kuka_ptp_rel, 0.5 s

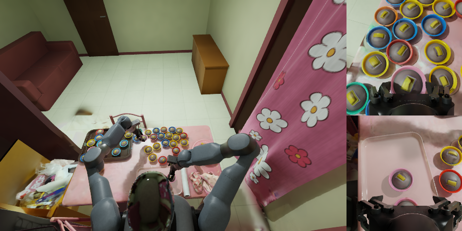R joints 64 55 -113 124 91 -23 -5, 335 -24 115, 7 41 -91, 99 -16 0, 103. L joints -24 -61 63 -45 -29 27 68, 677 188 85, 11 -33 -94, -95 -30 0, 72. Camera -81 -64 1206, 67 -2 -74, -5 -100 -2

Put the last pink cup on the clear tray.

R: GRIP(103.2)
L: PTP_REL {A1 0.84, A2 9.79, A3 -1.15, A4 -19.21, A5 -1.29, A6 7.42, A7 -5.22}
L: GRIP(69.7)
